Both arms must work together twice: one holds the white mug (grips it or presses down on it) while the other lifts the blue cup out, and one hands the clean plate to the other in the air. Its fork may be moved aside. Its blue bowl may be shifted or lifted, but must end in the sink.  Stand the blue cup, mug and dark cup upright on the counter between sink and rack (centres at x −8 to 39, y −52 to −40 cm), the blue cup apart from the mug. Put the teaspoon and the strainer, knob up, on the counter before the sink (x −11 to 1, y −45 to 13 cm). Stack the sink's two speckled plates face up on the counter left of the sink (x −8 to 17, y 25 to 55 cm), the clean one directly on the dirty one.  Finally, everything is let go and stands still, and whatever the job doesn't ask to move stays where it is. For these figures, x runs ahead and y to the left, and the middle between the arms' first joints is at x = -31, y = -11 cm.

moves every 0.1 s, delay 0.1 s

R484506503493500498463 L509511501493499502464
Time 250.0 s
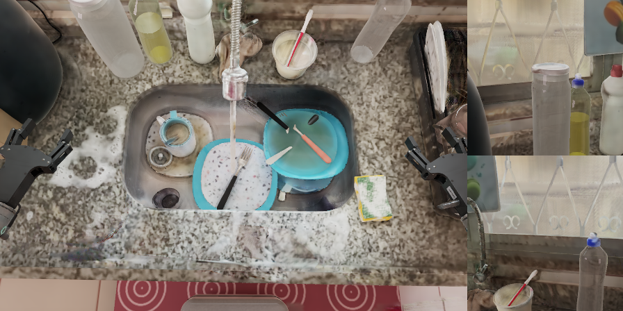C573 R585639303477528593597500524064e586655199 L422636305526526593596501473065e418655203

R469511506487500497463 L519521501485499504464
R452513509482498493475 L526527501481499506475
R446517511478499492493 L526529502479498507493
R441516512477498491500 L528531501479498507500
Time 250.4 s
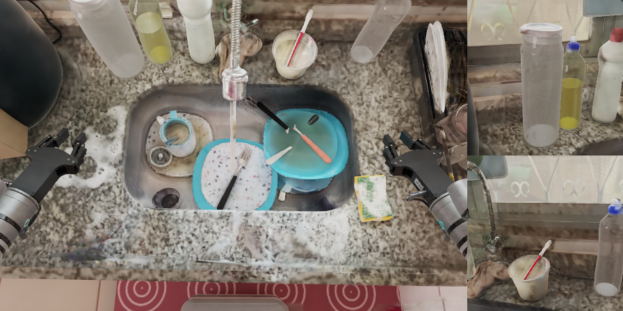C573 R570646305479549584597503523029e588651210 L430646305522548585597498476029e416653210

R442515512477499492500 L529530501480498507500
R442518507478503494500 L530533501480496506500
R442522502479506495500 L531534501480495505500
R442529494480510497500e451476537 L532535499482495504500
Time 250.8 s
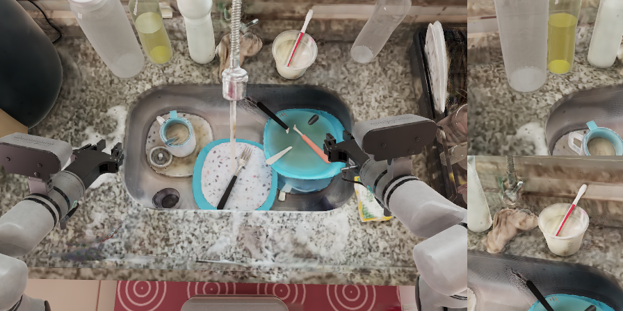C573 R547655308487577563598502518028e579638239 L442661305513573567598499482029e418647227

R444533488481515499500e451481525 L533535497483495503500e523490525
R450537483483518500500 L533536496484493502500e521491521
R452539478484521501500 L531536497485493503500
R452541475484522501500 L527531497488494502500
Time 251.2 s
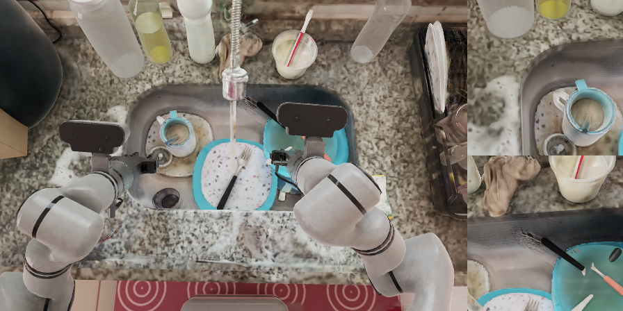C573 R527670303500591542600504491028e559631249 L454676304505588548600499493029e427643238

R451542475485522501500e455488500 L525525497490495501500
R455544480485517502500e466485501 L514513499495497501500e502491509
R460546485485512503500 L507503500e490491506
R471539491488507504500 L498498502
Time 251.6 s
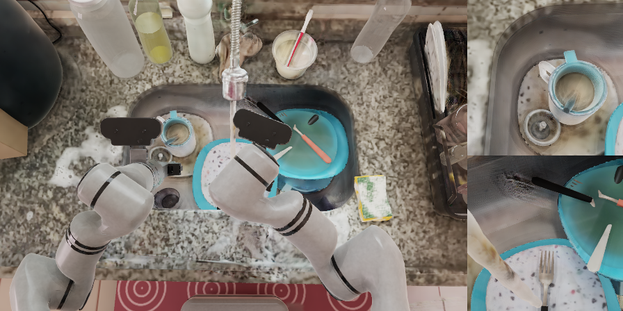C573 R509689294507598519592501461028e542627248 L462685302501593537600500499029e434641242

R478530495491501504500 L499499501
R490515499495500502500
R495503500
R497499500
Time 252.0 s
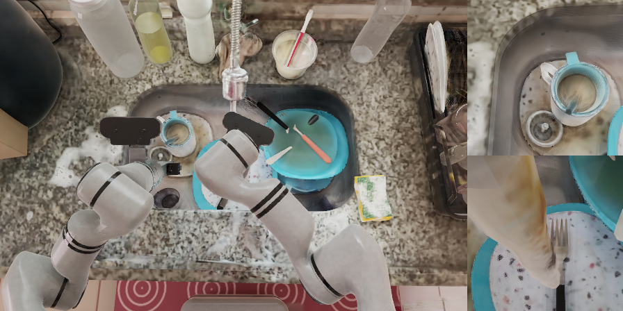C573 R503699292504600507591499458028e535623248 L461685303500593537600500499029e432640242

hold
hold
R495510506506505500500 L499503512499508500500
R491520512512511499500 L498507523499516500500
R491530511513511497500 L495507530499518500500
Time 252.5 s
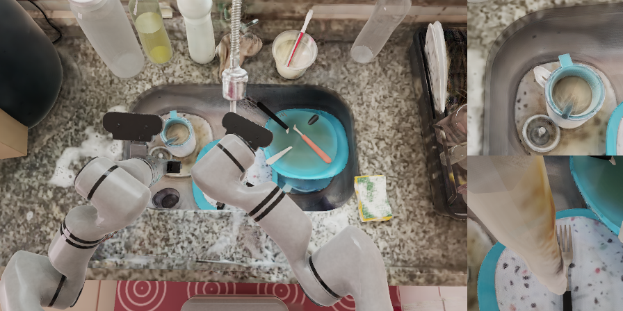C573 R501701295505599514588502452028e534624247 L462686306503593536599501490029e431638243

R490532511513510497500 L496508531498519500500
R494528507507505498500 L497510531499518500500
R497523504 L498512529499516499500
R500519504 L500515519499508499500
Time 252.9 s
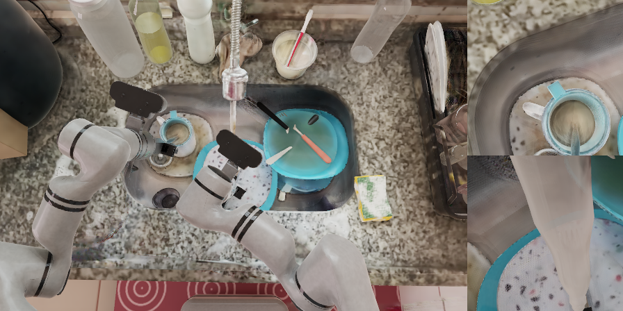C573 R499713298510596526582506443028e530626244 L460691317513594532592501462029e428632247

R500518503 L502516510
R499511503501500501472 L504519503
R498505501501500501472 L503521502
R499501500500500500483 L501515501500501500472
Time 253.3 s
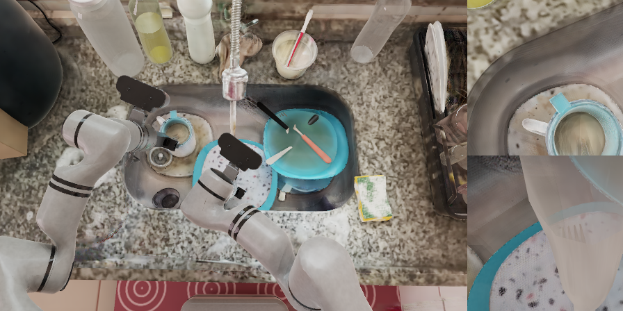C573 R499719299510596526582507443014e528623244 L460697322515594531591500458029e430631249

R500501500500500500488 L501508499500501500472
R500500500500500500488 L500503499500500500484
R500500500500500500488 L500502498499500501494
L500502498499500501494
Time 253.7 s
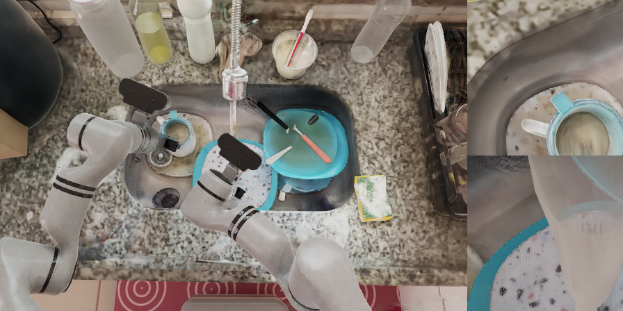C573 R499719299510596527582507443012e528623244 L460700322515594532591500458007e430632248

L500502498499500500494
L500502498
L500502498
L500502498
L500502498
L500502498
L500502498
L500502499
L500501499
hold
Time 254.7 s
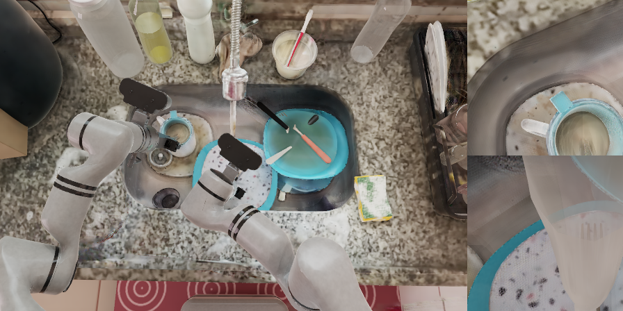C573 R499719299510596526582507443012e528623244 L460700322515594531591500458007e430632248

L500501498
L500501498
R500482502500499500490 L499482498
R501464505500497500490 L498463497
R509450508500485498490 L494442495504504499494
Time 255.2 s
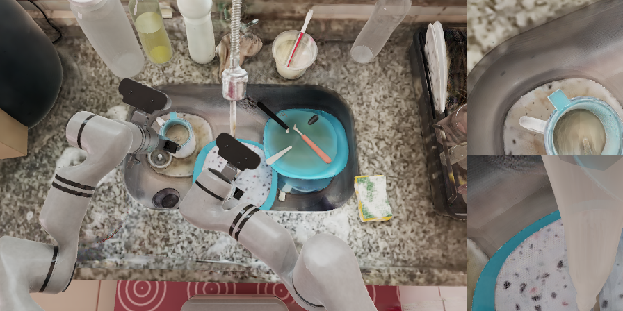C573 R498715299509596526583507445012e531622246 L460697320515595529591499458007e429631248

R514445505499475497490 L491432490507508497494
R517447503499472497490 L480446472510515492494
R517450502499472498490 L473459458514522488494
R518456497499471498490e540477512 L467473448514523487494
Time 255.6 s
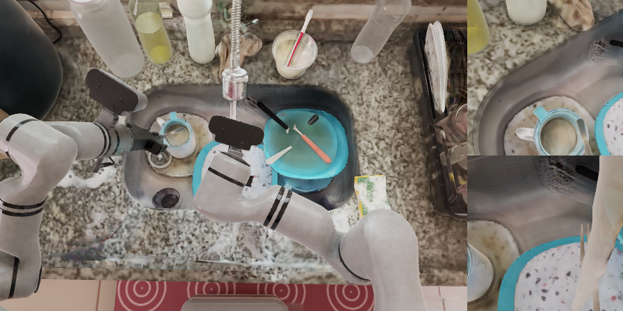C573 R501694299503596526598503479012e546615254 L458673312530589536581497441007e417630243

R520461495499471498490e540478508 L471474448515524486494
R526470489499470498490 L477482445513523484494
R528475485500471499490 L482489444512522483494
R534484479500471500490 L491503441510521481494
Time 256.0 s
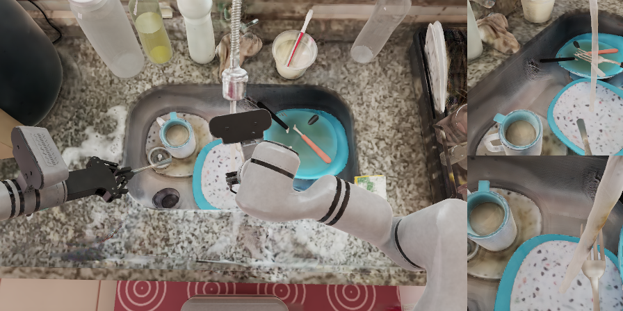C573 R508679294493597524597500526012e562609257 L448664290561571536552498415007e402639220

R536490475500470500490 L499513439509521478494
R540497471500471500490 L503525445506518480494
R540499469500471500490 L504530454505515482494
R541501468500472500490 L504535474502508489494
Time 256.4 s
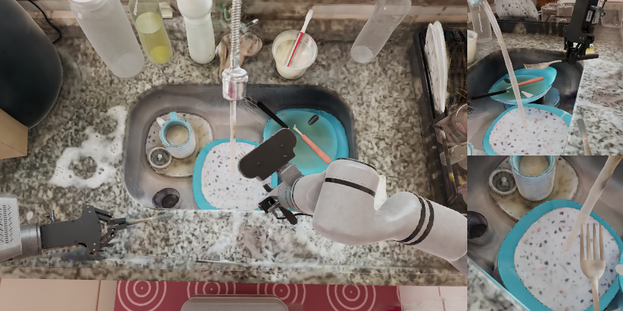C573 R522676283484597518574500567012e583608252 L448672266586547521524501403007e402645205

R541500468500472500490 L502537491500502496494e501502497
R541501467500471500490 L500529500e498499499
R540501467500472500490e538505464 L497520502
R538505468500474500490e531507464 L497509503
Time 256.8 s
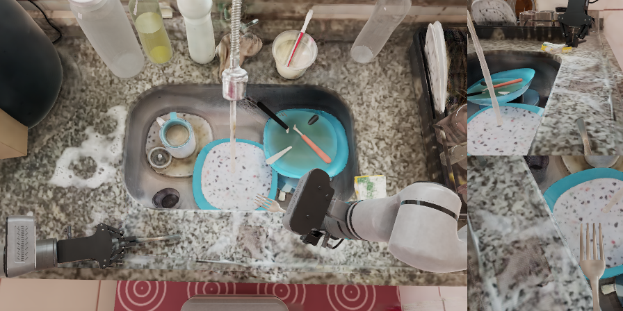C573 R537676269477597509536500593012e602609240 L449685261590540517519500402007e404647204

R536509469499475500490 L498503503
R525520480499484500490 L499500503500500501518
R514531490500494499490 L499499503500500501518
R505528496 L499499503501500501515
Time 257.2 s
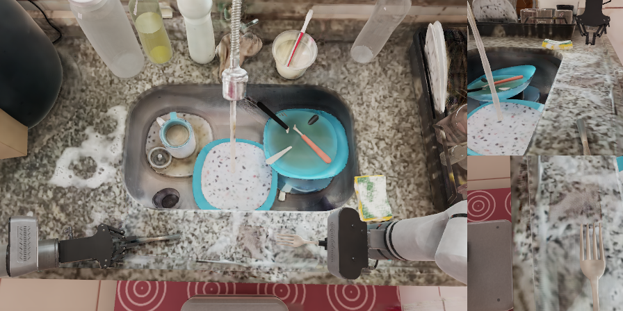C573 R549682259476597502506500600012e611612228 L449686261590540517519499402015e404647204

R500521498 L498500503
R499510501 L498500502
R500503500
R500500502500500501514
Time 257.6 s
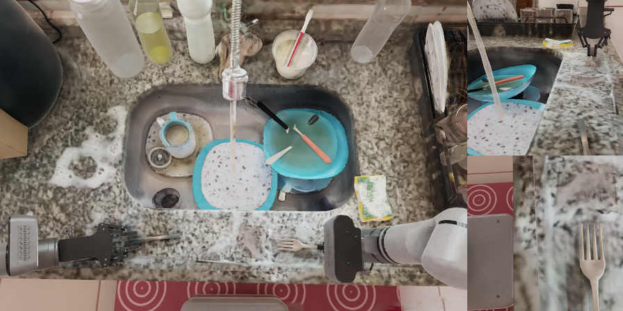C573 R550689258476597501505500600012e611616226 L449686261590540517519500402024e404647204

R500500502500500501513
R500500501500501500510
Le496497498
Le496497498
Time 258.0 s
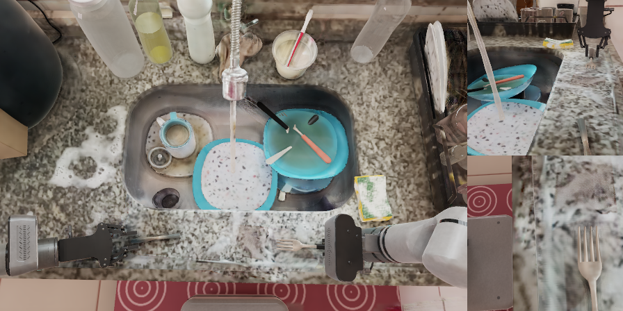C573 R550689258476597501505500600023e611616226 L449686262590541517519500402024e404647204

hold
hold
hold
hold
hold
